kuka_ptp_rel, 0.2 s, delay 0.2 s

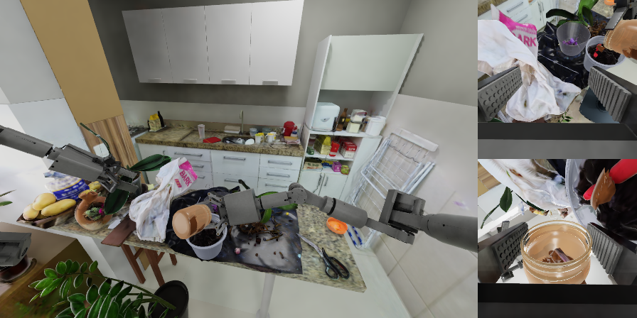R joints -44 77 48 -97 77 37 96, 450 122 166, 10 93 -35, -55 -24 -80, 68. L joints 41 60 -101 -111 -79 106 3, 507 347 262, 36 -61 -71, -86 -51 -1, 79. Torso joints 316. Base. Camera 51 -2 594, 88 -1 -47, -1 -100 1

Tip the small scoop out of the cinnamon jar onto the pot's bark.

R: PTP_REL {A1 -2.10, A2 0.82, A3 0.87, A4 -0.23, A5 -0.34, A6 -0.67, A7 5.72}
R: GRIP(58.0)
L: GRIP(80.6)
